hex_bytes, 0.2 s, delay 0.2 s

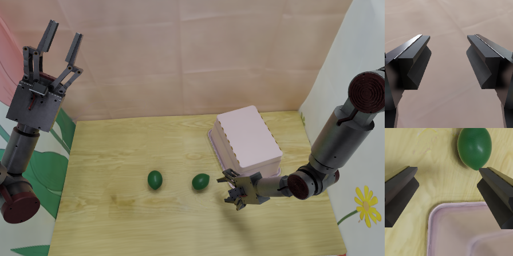R 107 894 341, -39 87 30, -35 -44 82, 58. L -249 346 453, 44 -63 64, 86 49 -12, 36. Camera 993, 0 83 55, 100 0 0

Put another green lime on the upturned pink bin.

86C90D85E90179986006E8008008008008008008D1
